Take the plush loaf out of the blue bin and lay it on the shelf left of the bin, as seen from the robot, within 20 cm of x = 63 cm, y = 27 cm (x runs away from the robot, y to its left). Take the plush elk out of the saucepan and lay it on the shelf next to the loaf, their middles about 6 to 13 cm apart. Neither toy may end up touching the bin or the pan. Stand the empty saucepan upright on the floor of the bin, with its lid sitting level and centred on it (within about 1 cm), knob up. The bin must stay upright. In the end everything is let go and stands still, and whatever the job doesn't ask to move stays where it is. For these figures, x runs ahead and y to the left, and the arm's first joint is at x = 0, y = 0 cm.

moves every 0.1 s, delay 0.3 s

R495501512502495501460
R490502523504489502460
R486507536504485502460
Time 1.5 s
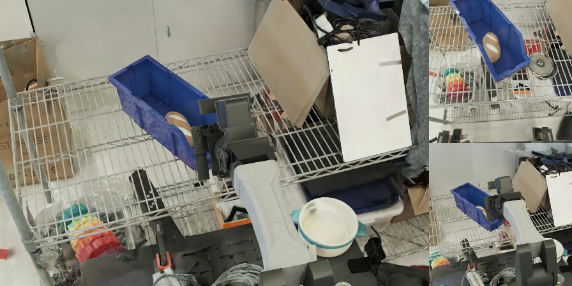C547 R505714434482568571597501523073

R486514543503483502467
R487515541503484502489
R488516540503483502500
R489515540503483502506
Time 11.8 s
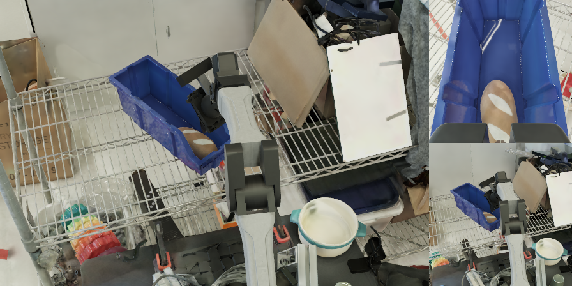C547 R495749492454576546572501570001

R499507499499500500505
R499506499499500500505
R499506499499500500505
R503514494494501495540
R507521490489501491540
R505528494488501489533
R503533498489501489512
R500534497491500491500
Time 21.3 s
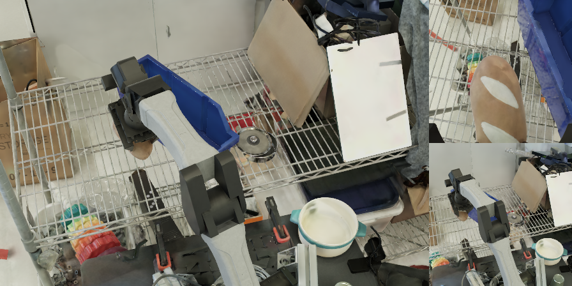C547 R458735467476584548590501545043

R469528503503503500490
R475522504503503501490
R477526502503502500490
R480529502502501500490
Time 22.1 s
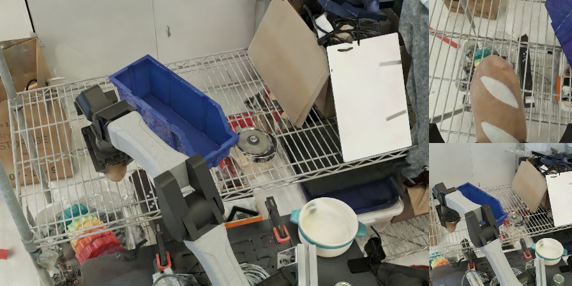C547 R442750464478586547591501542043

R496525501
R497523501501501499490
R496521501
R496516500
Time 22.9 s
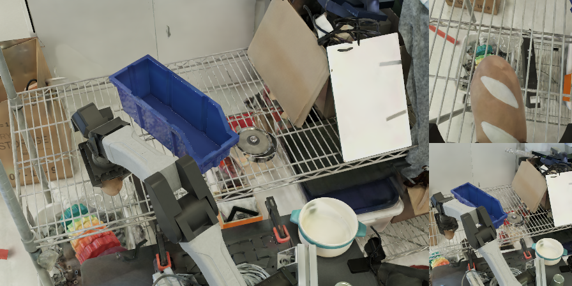C547 R439762463478587545591501542043

R501518499
R501516499
R500512499
R500510499
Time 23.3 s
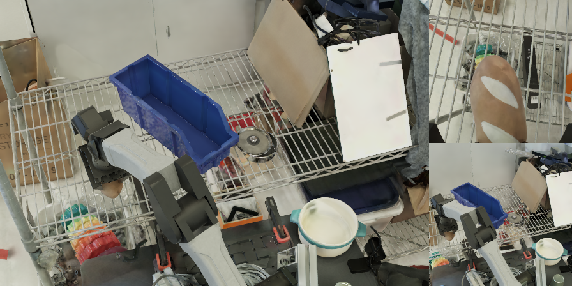C547 R439764462478587545591500542042

R500510499
R500510499
R500508499
R500504500
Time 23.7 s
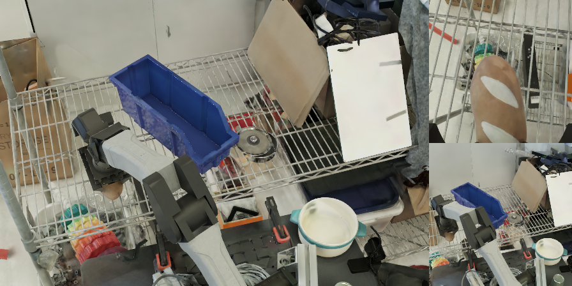C547 R439765462479586545591500542042

R501502500
hold
hold
hold
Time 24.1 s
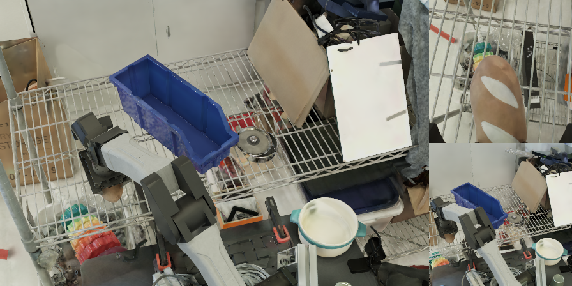C547 R438768462480587546591499542042

hold
R501499500499500499522
R501499500499500499522
R501499500499500499521
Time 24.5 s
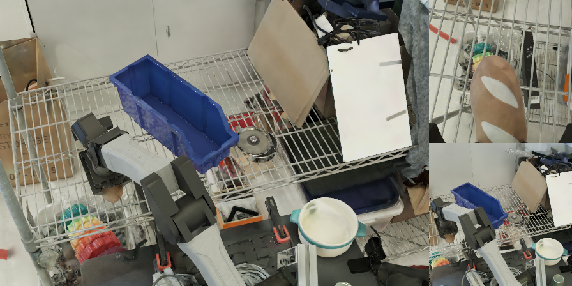C547 R438768462480586546591499542042

hold
hold
R499498501
R499498501
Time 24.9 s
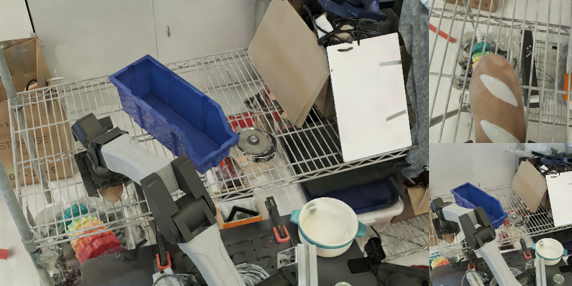C547 R439768462480587546591498542064

hold
R503490495499500499500
R507481491497500498500
R511463490499500500500
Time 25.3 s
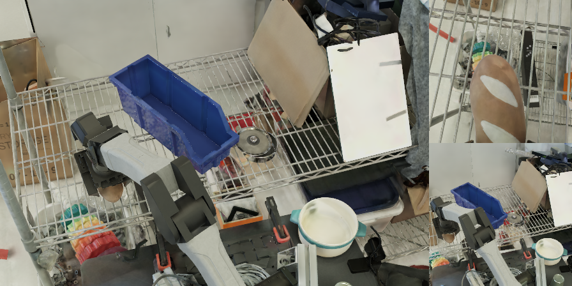C547 R439768462480587546591498542063

R513444492502499502500
R525436489505498505500
R535432487508496507500
R544446489507496506500
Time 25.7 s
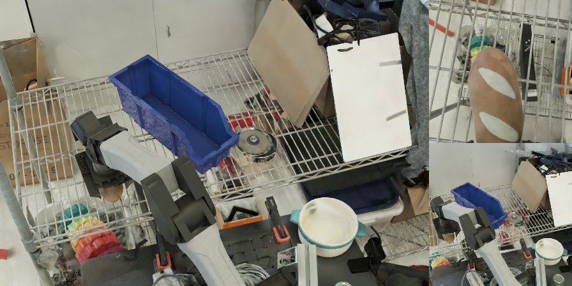C547 R440766460483589542591497542063

R543461498507496506500
R540475502506496506500
R526487500504495504500
R525487501504495504500
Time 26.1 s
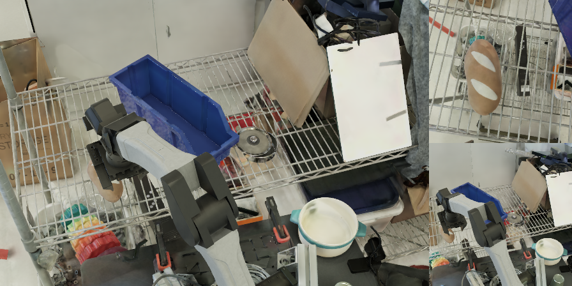C547 R452750454481587545590498544063

R527483506506494505500
R535481506506494506500
R528479508506496505500
R528480513507496505500
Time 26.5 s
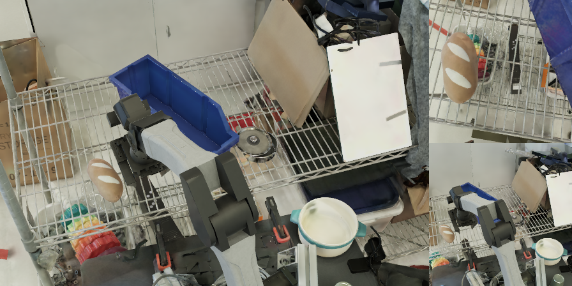C547 R464749454480587545589498545063

R527483515507495505500
R532486514506495505500
R524486510505496505500
R526485515506496505500
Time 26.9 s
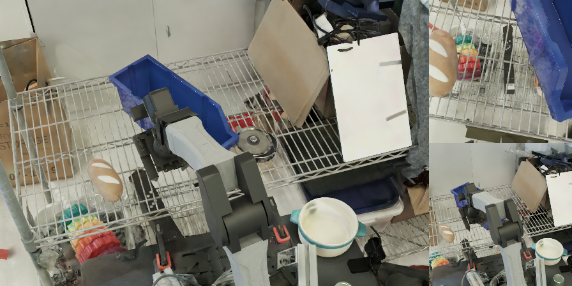C547 R475747457478586546589499546063

R526485517507495505500
R530485521507495505500
R522485517506496504500
R523486521507496504500
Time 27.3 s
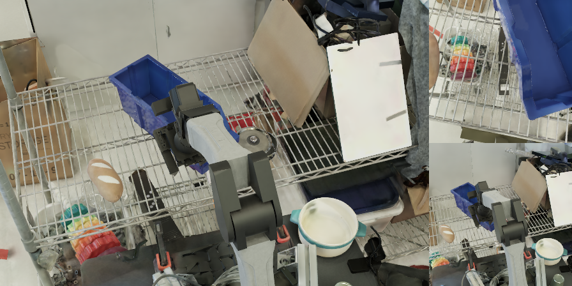C547 R486747461476585546589500546063

R522488524507495504500
R527492527506495504500
R520496521504496504500
R524499521503497503500
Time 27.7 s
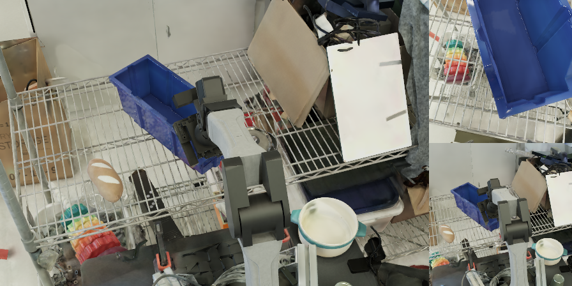C547 R496745466473583549588501547063

R524499521503496503500
R529499525504496504500
R522498517503496503500
R525500515502497503500
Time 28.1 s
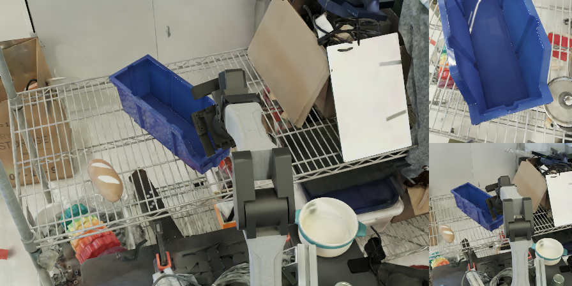C547 R505745474471581551588501548063

R525500516502497503500
R528501521503498503500
R522502515502498503500
R522503511502499502500
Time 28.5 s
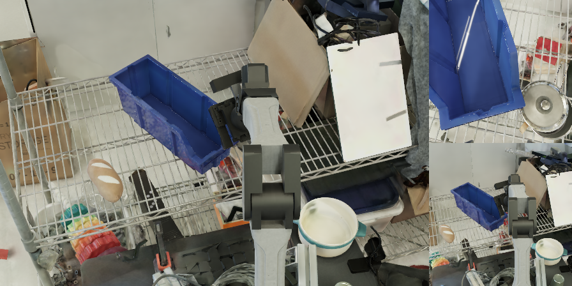C547 R514746480469579553588502548063

R518502509502498502500
R515500510502498502500
R514500510502498502500
R512500507502499502500
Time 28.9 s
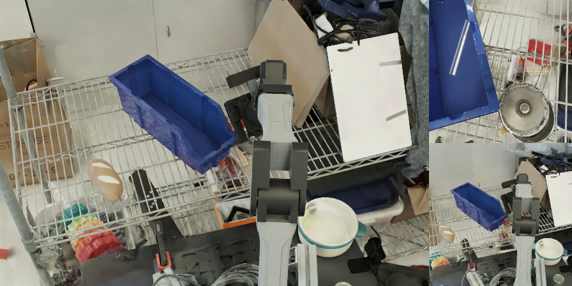C547 R523747486469578554588502547063

R510500504
R508500504501498502500
R507499505501498502500
R507500504502498502500
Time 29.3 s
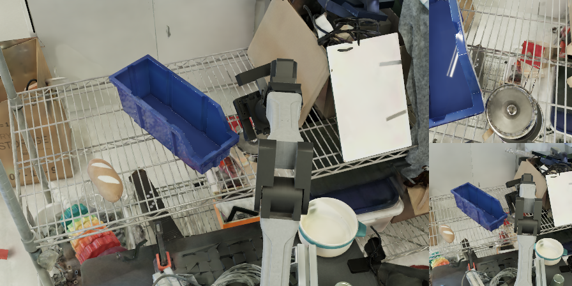C547 R528748489469577555588502547063

R508500503
R507500502
R505500502
R502499501
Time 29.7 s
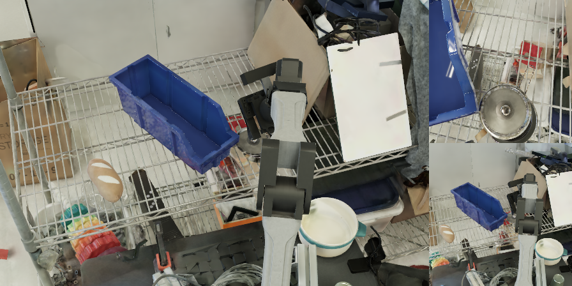C547 R530749490468577556588502548063

R500498501
R499497501
R500497501
R501498501
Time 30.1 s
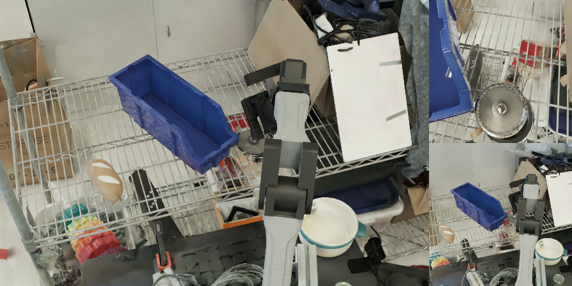C547 R532750490468576556588502548063

R501498501
hold
hold
hold
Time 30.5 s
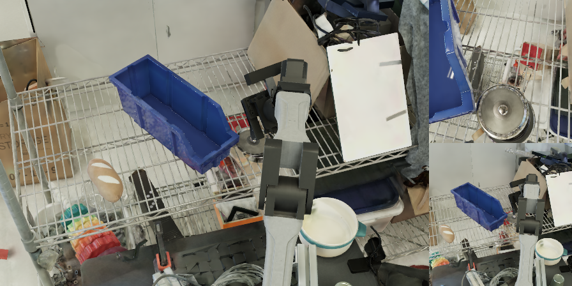C547 R531749490466576556587503549063

hold
R497506504496507499466
R494512508493514499466
R490520516492517498479
R485526517491517498500
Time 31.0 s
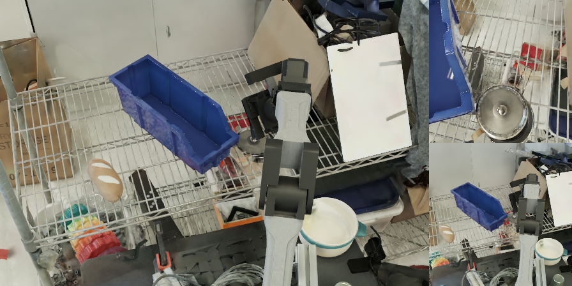C547 R532749491466575556587503549057

R485523512492514498505
R489522507494511499500
R495518504495509499500
R497515507497508499500
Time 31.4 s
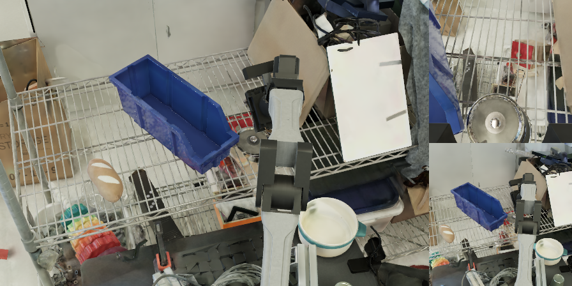C547 R530753497474578557593504538030

R499512507498507499500
R498512504498505499500
R498512501498504499500
R499511502499504499500
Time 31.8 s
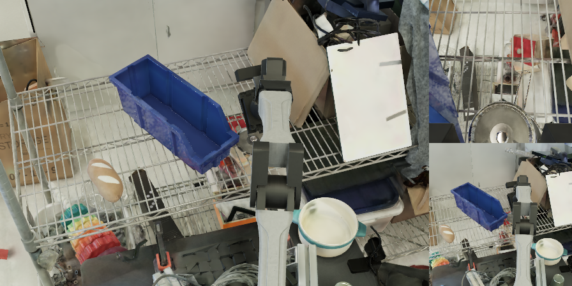C547 R527759500478580555595504532028

R498509502499503499500
R498511502
R497513502
R497511502
